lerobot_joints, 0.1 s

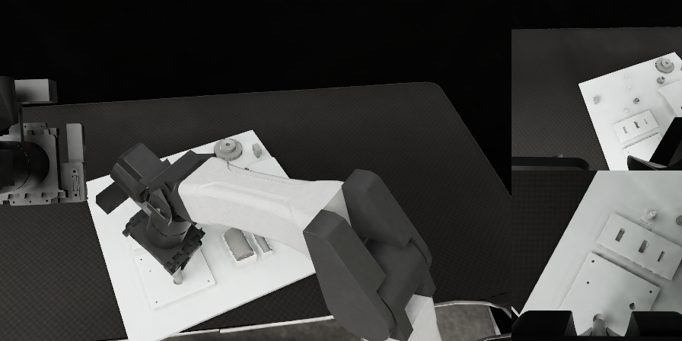R joints 49 122 101 -46 0 0, 305 102 53, 25 29 -92, 76 -65 0, 13. L joints 1 73 71 -41 1 1, 341 255 213, 74 0 -68, -1 -100 0, 74. Camera -114 1 711, 69 -4 -72, -6 -100 0
{"right_j1.pos": 49.2, "right_j2.pos": 122.4, "right_j3.pos": 101.0, "right_j4.pos": -45.6, "right_j5.pos": -0.2, "right_j6.pos": -0.2, "right_grip.pos": 18, "left_j1.pos": 0.9, "left_j2.pos": 73.2, "left_j3.pos": 71.3, "left_j4.pos": -40.6, "left_j5.pos": 0.6, "left_j6.pos": 1.1, "left_grip.pos": 100}

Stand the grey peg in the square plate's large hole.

{"right_j1.pos": 49.3, "right_j2.pos": 122.8, "right_j3.pos": 100.7, "right_j4.pos": -45.2, "right_j5.pos": 0.0, "right_j6.pos": -0.6, "right_grip.pos": 1, "left_j1.pos": 0.9, "left_j2.pos": 73.2, "left_j3.pos": 71.3, "left_j4.pos": -40.6, "left_j5.pos": 0.6, "left_j6.pos": 1.1, "left_grip.pos": 100}
